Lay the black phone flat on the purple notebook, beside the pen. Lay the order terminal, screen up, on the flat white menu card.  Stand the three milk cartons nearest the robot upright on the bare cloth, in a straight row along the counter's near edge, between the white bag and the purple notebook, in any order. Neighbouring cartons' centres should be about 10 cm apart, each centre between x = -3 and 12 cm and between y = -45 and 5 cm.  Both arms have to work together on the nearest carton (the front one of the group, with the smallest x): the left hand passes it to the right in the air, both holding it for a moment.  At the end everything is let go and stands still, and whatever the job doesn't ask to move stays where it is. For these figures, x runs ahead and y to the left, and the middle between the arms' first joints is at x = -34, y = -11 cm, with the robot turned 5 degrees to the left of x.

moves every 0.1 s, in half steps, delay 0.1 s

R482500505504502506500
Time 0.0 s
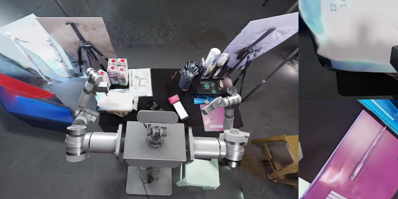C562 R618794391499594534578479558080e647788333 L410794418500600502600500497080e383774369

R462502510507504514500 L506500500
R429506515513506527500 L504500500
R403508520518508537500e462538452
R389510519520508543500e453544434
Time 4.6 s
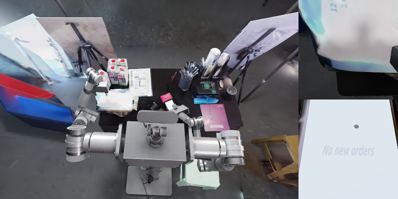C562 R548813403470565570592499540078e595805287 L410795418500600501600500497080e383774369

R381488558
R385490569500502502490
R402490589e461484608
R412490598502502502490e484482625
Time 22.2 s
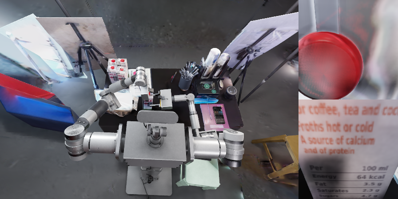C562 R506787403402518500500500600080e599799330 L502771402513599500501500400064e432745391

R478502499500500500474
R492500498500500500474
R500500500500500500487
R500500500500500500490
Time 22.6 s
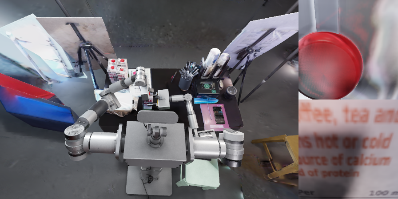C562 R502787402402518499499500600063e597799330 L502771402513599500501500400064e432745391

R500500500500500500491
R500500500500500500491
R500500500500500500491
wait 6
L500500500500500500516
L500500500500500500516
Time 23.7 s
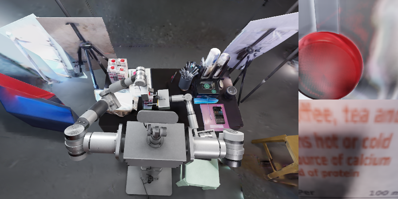C562 R502788402402518499499500600063e597799330 L502771402513599500501500400068e432745391

L500500500500500500507
hold
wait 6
L498480500
L496462500
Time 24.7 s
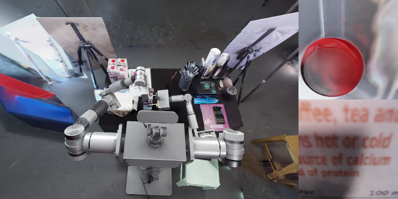C562 R502788402402519499499500600063e597799329 L502770402513599500501500400079e432744392

R520502495 L485432513
R538504490 L473410523500502496500
R573510483 L451438558502504492500e441448525
R605516475 L434478585501504488500e413474520
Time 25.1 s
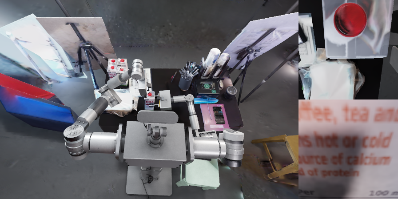C562 R508788400402518499499500600063e600800328 L499757405516599499499500400079e430736394

R621518472 L416498600500500490500
R623520472 L418502598498502490500
R623518472 L418502596498502490500
R623518470 L420502596499502488500e450502498
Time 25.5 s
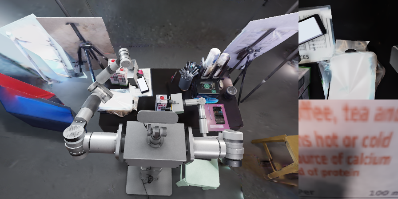C562 R531790394402518498498500600063e614802321 L483756424524597498494499400079e414733396

R607538475 L420502596499502488500e462500498
R587554480 L424504592497504488500
R548556490 L422502594497504488500
R516550497 L420500594498502490500
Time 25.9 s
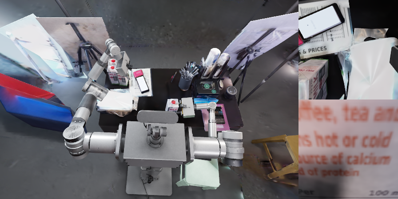C562 R552799389402518499499500600063e625803313 L466757446533594496488500401079e405729397

R502534498 L420500594498502490500
R500524498e488502495 L422498594499502488500e500430508
R500512500e488502499 L437526575500500490500e508452506
L458556554498500492500
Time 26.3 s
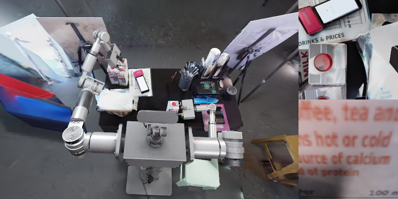C562 R552804389402518499499500600063e625803312 L452758463540592494486500401080e402721398

L477560525
L492548504
L500526500
L500510498
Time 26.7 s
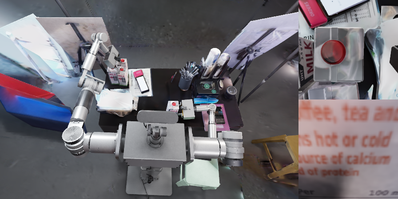C562 R552804389402518499499500600063e624803312 L448768468542590493485500401080e403719398

hold
hold
R500500500500500500517 L501516512500502500500
R500500500500500500517 L501530522
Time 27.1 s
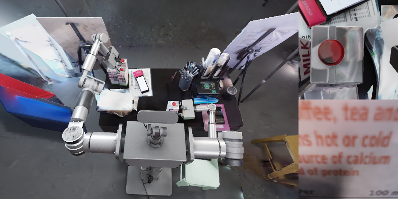C562 R552804389402518499499500600067e624803312 L448770468542590493485500401080e403720398

R500500500500500500508 L503540514
L502546504e512512499
L502548498
L502546498
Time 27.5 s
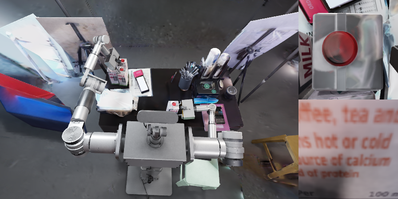C562 R552804389402518499499500600079e624803312 L448778471542591493484500401080e406718398

R520496499 L500542498
R540494500 L500538498
R576482503 L500522498500502500474
R604472501 L500506498500502500474
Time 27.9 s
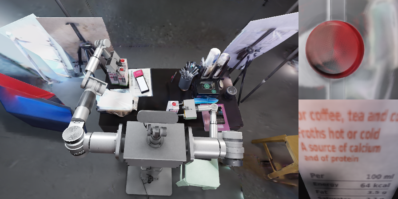C562 R557802389402517499499500600079e627802312 L448785471542590493484500401073e406723398

R606450503 L500500500500500500487
R594430504 L500500500500500500491
R568440505 L500500500500500500492
R546458504 L500500500500500500492
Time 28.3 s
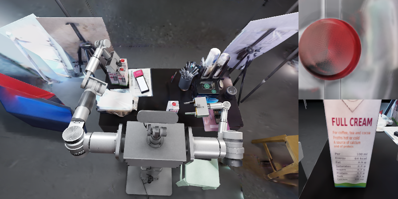C562 R577791389401517499499500600079e638799315 L448786471542590493484500401063e406723398

R522480503
R508494502
hold
hold
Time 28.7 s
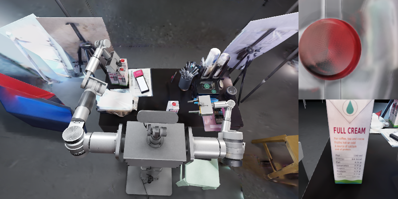C562 R581787389402518499499499600079e641797316 L448786471542590493484500401063e405723398

hold
L500480496
L498460490
L501428480
L505400472
L534414450502498500490
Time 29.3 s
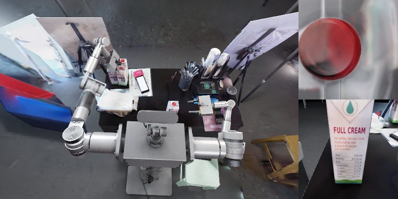C562 R581787389402518499499500600079e641797316 L448776467541591492484498401063e403726397

L559438429
L580474418502498498490
L588498416e539586482
L592506412500498500490e553580480
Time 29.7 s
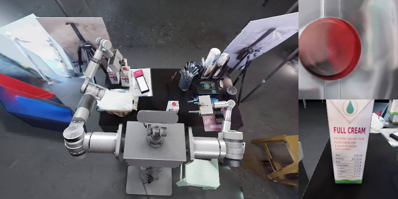C562 R581787389402518499499500600079e641797316 L462765450541591494488499401062e405737394

L598504411500496498490
L596504412
L594504412502498498490
L594502412
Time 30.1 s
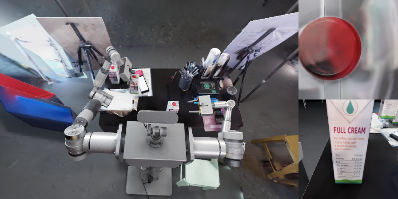C562 R581787389402518499499500600079e641797316 L479765435541591496492499400062e414749391

L594502410500498500490
L594502410
L596502410502498498490e536512490
L596502410e528504495
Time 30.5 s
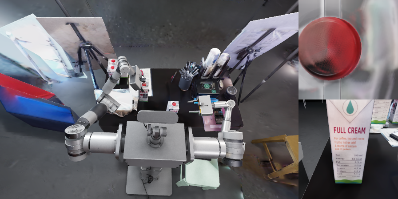C562 R581787389402518499499500600079e641797316 L498766417541591497496499400062e427756387

L586504412500498500490
L590506412500496500490
L594508410e544492494
L575542427500500498490e514508493
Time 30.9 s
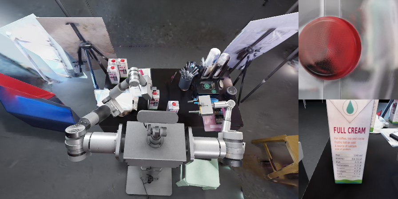C562 R581787389402518499499500600079e641797316 L517767399541591499499499400062e435758384

L550576450
L523576471
L507558486
L500530498
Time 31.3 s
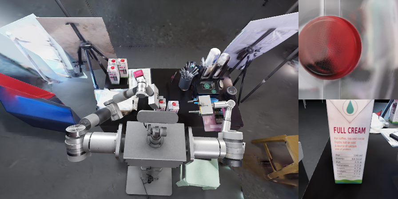C562 R581787389402518499499500600079e641797316 L526780390542591499499500400062e436762381

L500510498
hold
hold
L500508500
L500518500
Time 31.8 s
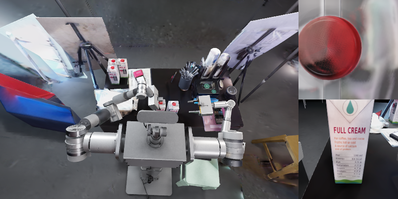C562 R581787389402518499499500600079e641797316 L526783390542591499499499400062e435765380

L500524500
L500524500
L498514500500498500518
L498504500500498500518
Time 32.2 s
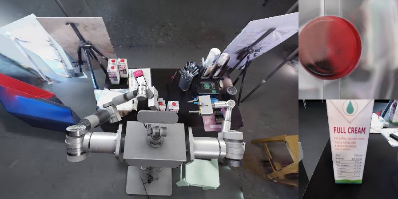C562 R581787389402518499499500600079e641797316 L526786390542591500500500400067e434767379

L500502498500500502507
hold
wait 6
L500482500
L500462500
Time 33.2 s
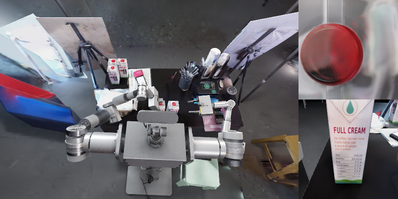C562 R581787389402518499499500600079e641797316 L526786390542591500500500400080e435766379

L498426504
L494400508500498498500
L468410536500484500500
L439432559498470502500e460444542
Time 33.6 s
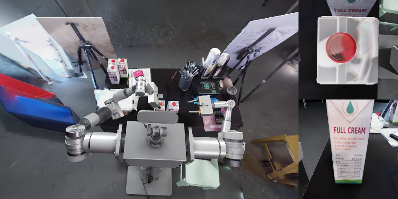C562 R581787389402518499499500600079e641797316 L523769393541591501505499400080e435757384

L419462574498464504500e432458539
L408482584498462506500
L408492582496460504500
L408492580496460504500
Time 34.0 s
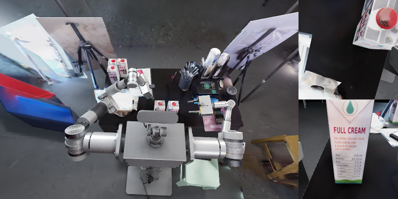C562 R581787389402518499499500600079e641797316 L508764406538592508529497404080e427751389

L408492580496462504500e433478515
L408490580496462504500e435474515
L404490582496460506500
L408490580496460506500
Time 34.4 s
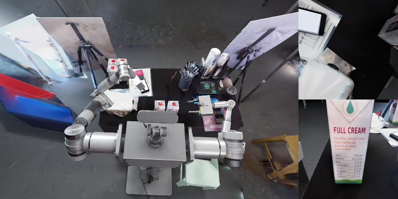C562 R581787389402518499499500600079e641797316 L489762422532594515555495417080e415748392

L407492578496460506500
L407490578496460504500
L407490578496460504500
L407490578496460506500
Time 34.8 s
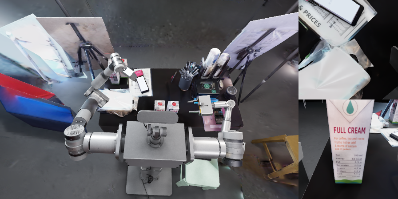C562 R581787389402518499499500600079e641797316 L470761438523595520577495436080e406744393

L407490578496460506500e482476505
L407490578496460504500e488474507
L411490576496462504500
L407488576496462504500
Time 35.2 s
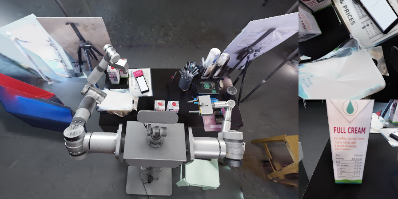C562 R581787389402518499499500600079e641797316 L451759454513597522592497461080e402738394

L407488578496460504500
L407488578496460504500
L427520561496468504500e506476506
L444552545496476504500e508508500
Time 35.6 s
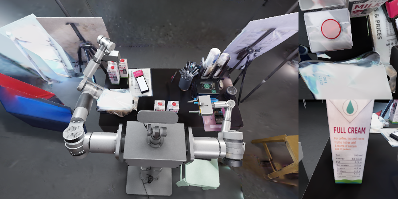C562 R581787389402518499499500600079e641797316 L432758470503598522599499489080e399729396

L477560519496488500500
L492550504
L498528500
L500512498
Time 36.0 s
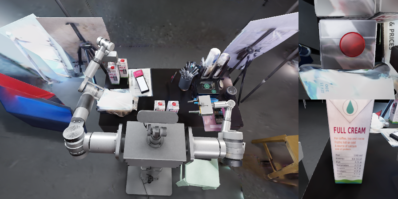C562 R581787389402518499499500600079e641797316 L427768474501598520600500497080e400732396

hold
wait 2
L502518500
L504538500500502500500
L504546498
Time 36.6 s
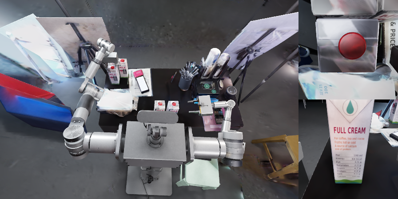C562 R581787389402518499499500600079e641797316 L428771475501598520600499497080e400734395

L500546498
L500540498
L498534498
L500530498
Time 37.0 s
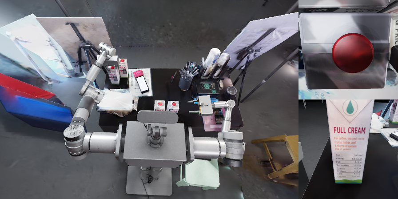C562 R581787389402518499499500600079e641797316 L428779475501598520600499497080e399740393

L500530498e508524492
L500528498e508524492
L502528498
L500518500500500500479
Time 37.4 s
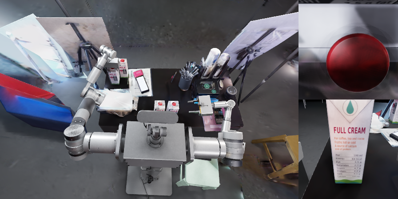C562 R581787389402518499499500600079e641797316 L428785474501598520600500496080e400743392

L500506500500500500479
L500500500500500500487
L500500500500500500489
L500502500500500500490
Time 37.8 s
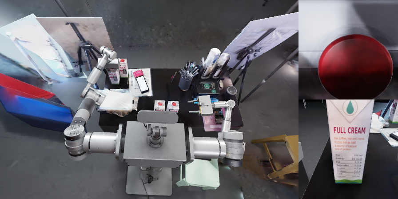C562 R581787389402518499499500600079e641797316 L428786474501598521600500496069e400744392

L500502500500500500490
L500500500500500500491
hold
hold
hold
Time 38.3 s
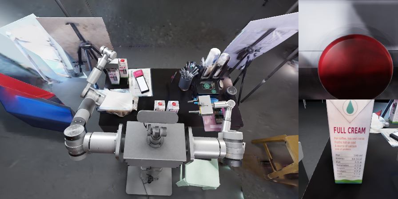C562 R581787389402518499499500600079e641797316 L428786474501598521600500496068e400744392

hold
L500482494
L500462490
L503426482500502500490
L509396474502506500490
L534408450504520500490
